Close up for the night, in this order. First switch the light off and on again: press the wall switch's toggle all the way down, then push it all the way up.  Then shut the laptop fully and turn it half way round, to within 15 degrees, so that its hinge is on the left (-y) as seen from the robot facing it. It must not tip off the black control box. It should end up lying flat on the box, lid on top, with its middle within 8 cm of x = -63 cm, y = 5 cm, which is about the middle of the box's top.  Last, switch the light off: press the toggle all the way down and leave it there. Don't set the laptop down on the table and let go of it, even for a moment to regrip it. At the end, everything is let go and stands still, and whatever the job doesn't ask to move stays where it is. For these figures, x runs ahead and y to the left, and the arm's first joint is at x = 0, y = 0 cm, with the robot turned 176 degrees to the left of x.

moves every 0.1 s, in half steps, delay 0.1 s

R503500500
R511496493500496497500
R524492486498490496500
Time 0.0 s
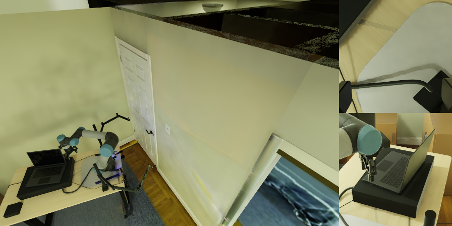C539 R235872522504600501545497589085

R542488477496484492500
R562482468496476489500
R583476459494468485500
R603470453491462482500
R624466447491456480500
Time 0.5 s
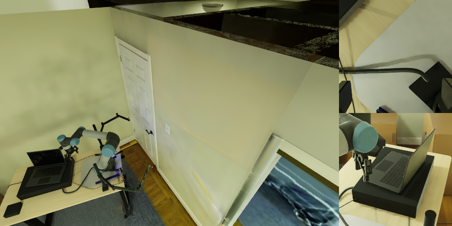C539 R242869518508600500536497593085

R644460445488450477500
R664456443486444473500
R685452445484438472500
R704448448481434469500
R724444454480430468500
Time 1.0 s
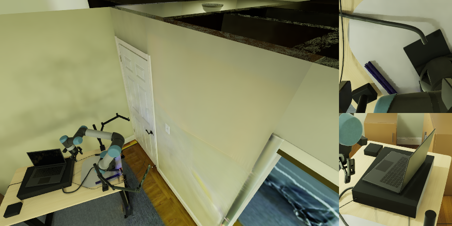C539 R263863510521598498510500599085

R741442462478428464500
R756440472476424463500
R701454482480442471500
R711454492479440469500
R725452504477440468500
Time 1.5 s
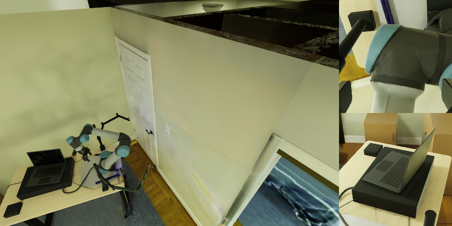C539 R297855505539592498475512596085

R753448517474432463500
R705458518480446471500
R720456531477444468500
R735456545475442464500
R762452563471436460500
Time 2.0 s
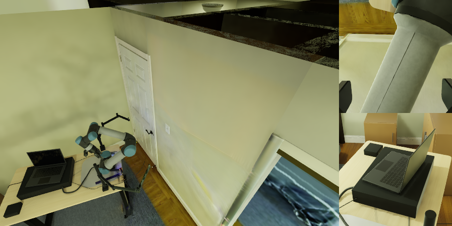C539 R330848506553585502451529582085

R710462553475448467500
R721462568474446466500
R728462584472446462500
R748460605470442457500
R698470590477454465500
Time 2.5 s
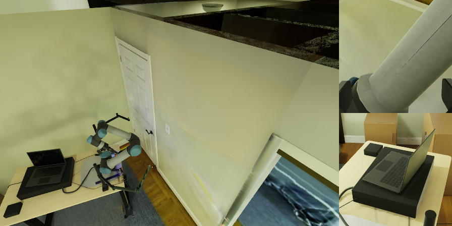C539 R365842515567574509437550560085

R702470604475452464500
R703472618472452462500
R716472637470450457500
R672478613477462465500
R671480625475462464500
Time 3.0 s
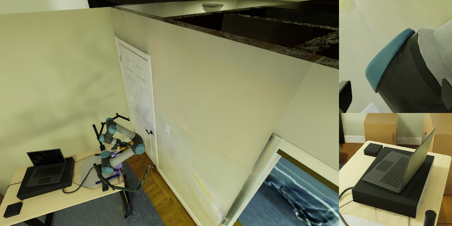C539 R396837532577561518437569535085

R668484633476462463500
R672484650475460458500
R673486661473460457500
R664488666473462457500
R650492664475466458500
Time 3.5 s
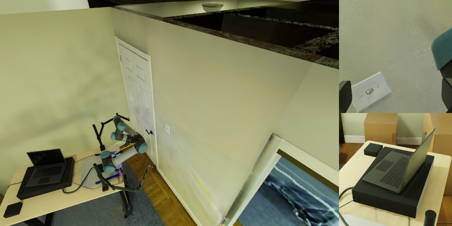C539 R422834552584548528448584513085

R635496657478470461500
R617498648481472464500
R601500635483476468500
R584502618484480472500
R567502602488484477500
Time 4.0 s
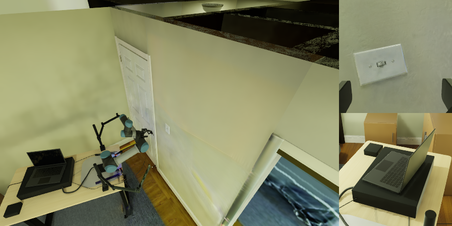C539 R442833575587534536465594495085

R550502580490488481500
R537502559493492486500
R524502537496494492500
R513502521497496495500
R508502512
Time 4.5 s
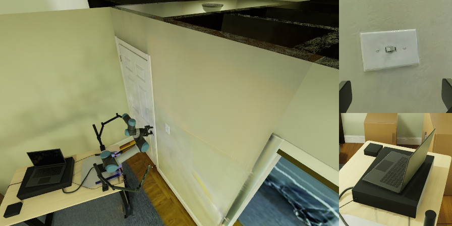C539 R449833586587528540474596489085

R504502508
R503502505
R502502504
R502502504
hold
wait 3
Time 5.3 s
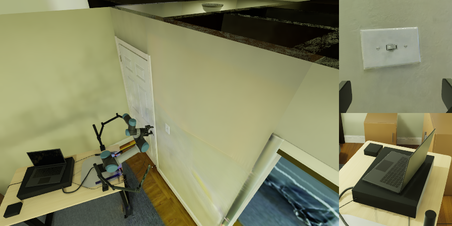C539 R450833587587528541475596488085

hold
R507502504501502498500
R534508518505502494500
R570518534509502486500
R607530552513502477500
R638540562514502470500
R654550565516502464500
R652552558516502464500
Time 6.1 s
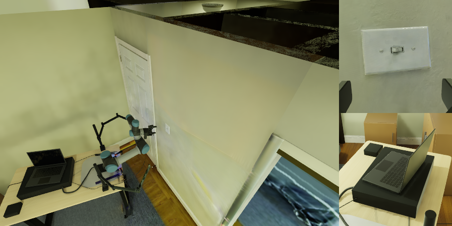C539 R462837594589519541483598492085

R635550547515502466500
R603540533512502473500
R568528517507502482500
R539516509505502488500
R520508501502502494500
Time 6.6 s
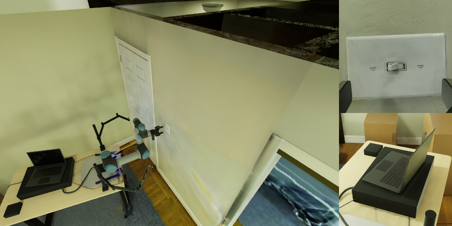C539 R480843601591502541498600499085

R510504498
R504500495
R502500494
R501498496
R501498496
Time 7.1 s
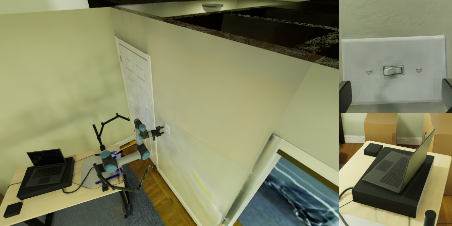C539 R482844601591500541500600500085

hold
hold
hold
hold
hold
R507498504500496500460
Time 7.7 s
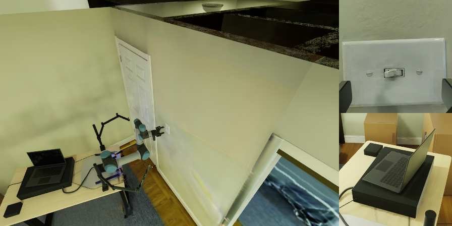C539 R482844601591500541500600500085

R517496504500492500460
R523496506500492500460
R526494509500494500490
R525494510500496500460
R522494511500498500473
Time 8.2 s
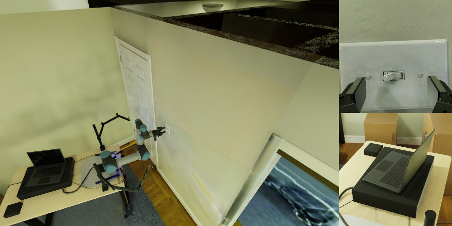C539 R484844601590500543500600500052

R518496510500498500487
R515500507500500500487
R509506505500500500495
R505512504
R503516503
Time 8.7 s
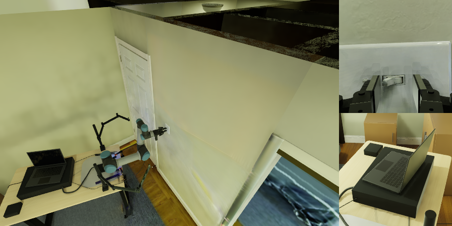C539 R487844602590500543500600500032

R503520503
R503522503
R503524503
R502520501
R502516501
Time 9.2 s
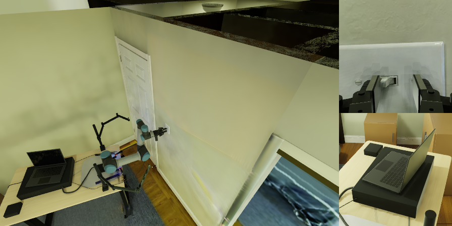C539 R487846602590500543500600500032

R502510501
R500506503
R500504503
R500492503
R500480503
R500468503
R499468502
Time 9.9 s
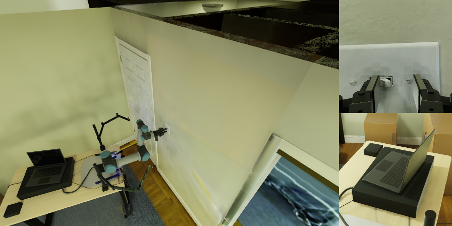C539 R487848603590500543500600500032

R499474502
R499482502
R499488502
R499490502
R499492502
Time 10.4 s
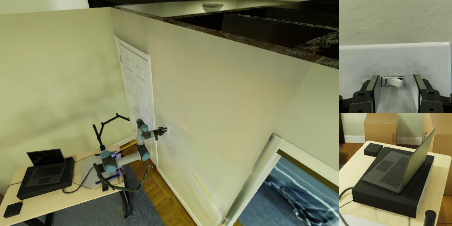C539 R487845603590500543500600500032

R499496502
hold
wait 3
R500490500
R500480500
R501472498
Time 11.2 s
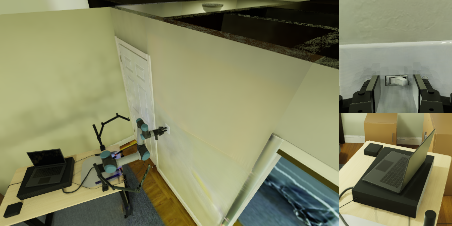C539 R487843603590500543500600500032

R501470498
R501476498
R498482499
R498488499
R498492499
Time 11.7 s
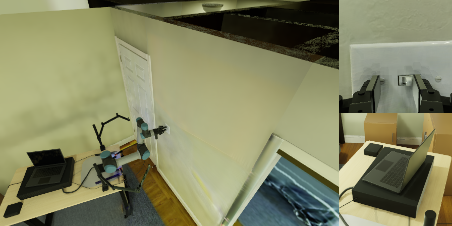C539 R487840603590500543500600500032

R489496494
R480498489
R475498487
R471490484501500498540
R469482485501500498540
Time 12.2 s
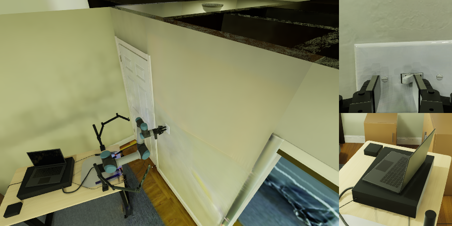C539 R486839602590501543500600500032

R469474485500500500540
R469468485500500500540
R469464485500500500540
R469462485500500500527
R467462483501500498513
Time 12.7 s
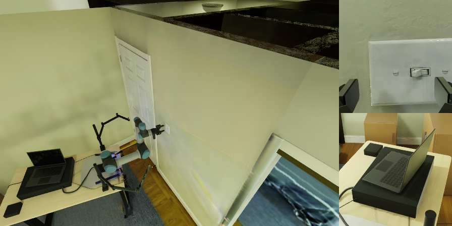C539 R481836600590501543500600500072

R469462485501500498513
R476472488501500498505
R484480492
R489488494
R494494498
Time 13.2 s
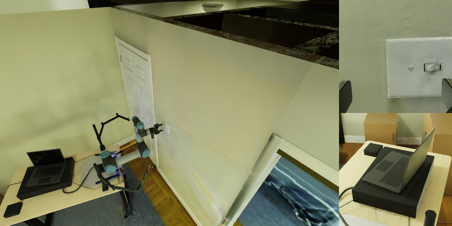C539 R477831598590500543500600500085

R497498497
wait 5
R501502498
R498498490502500504500
R492490478504502508500
R483482460507504514500
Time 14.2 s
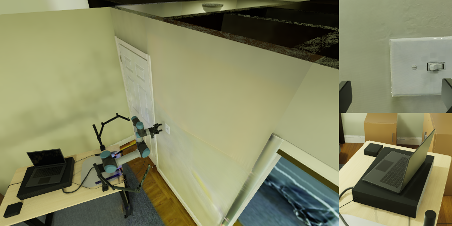C539 R476830597590500543500600500085

R474470440512508517500
R462462420515510523500
R449452401518514528500
R433444383523516532500
R416438366526520537500
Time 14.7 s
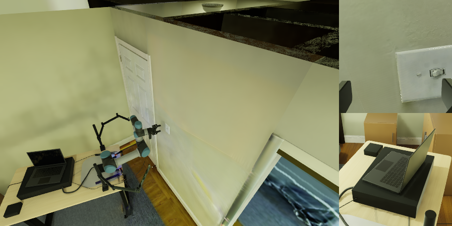C539 R472826588591506540490599507085

R399432349531522541500
R379430336534526544500
R355426324537530546500
R331426315540534549500
R362442356534528538500
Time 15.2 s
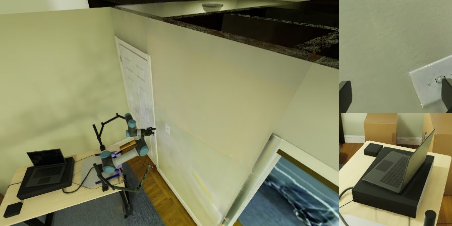C539 R457816566593520531472593525085

R342444352535532539500
R319444346538536542500
R277442330543542546500
R315454363535536536500
R286456357539540537500
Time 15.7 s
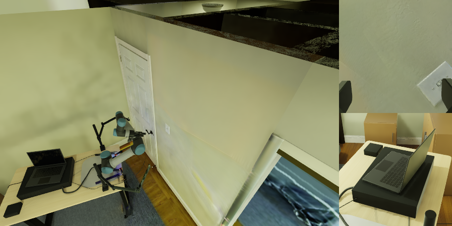C539 R431807542591535521459577548085

R254460355541546539500
R299470386533538532500
R258472379538544536500
R318480413528534526500
R272482403533542530500
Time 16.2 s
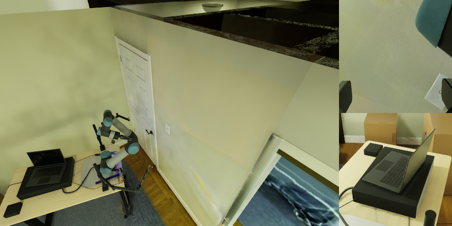C539 R399802522587549510459558571085

R223486396539552535500
R266490416531542528500
R219494414537552530500
R288498440528540523500
R238504437532550527500
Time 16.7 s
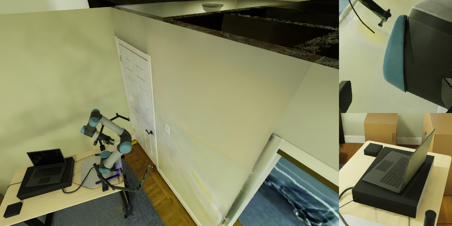C539 R363800508579561501470538587085

R298504456525538520500
R240512454531548525500
R298510468523538519500
R238520469529550524500
R298516478522538518500
